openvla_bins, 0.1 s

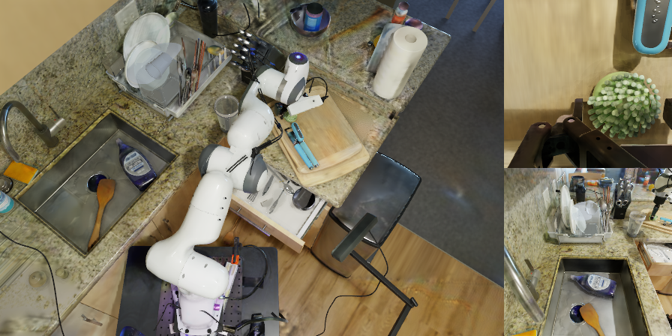R 160 -226 1717, -1 45 89, -92 35 -19, 78. Camera 1482, 1 -45 -89

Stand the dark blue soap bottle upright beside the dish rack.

122 125 111 130 129 128 225
